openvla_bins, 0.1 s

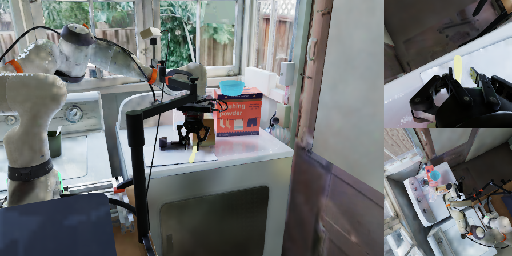R 1 83 1263, -6 100 0, -99 -6 15, 45. Camera 565, 0 -94 -34

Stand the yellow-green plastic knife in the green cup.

128 128 128 129 128 128 129
